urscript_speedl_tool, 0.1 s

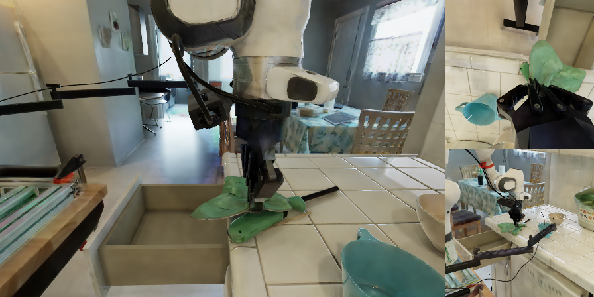R 55 208 295, 0 100 -1, -15 1 99, 9. Camera 263, 0 36 93, 100 -1 0

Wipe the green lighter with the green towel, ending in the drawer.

speedl(in_tool([-0.139, 0.061, 0.061, 0.00, 0.00, 0.00]), a=5)
rq_move(255)
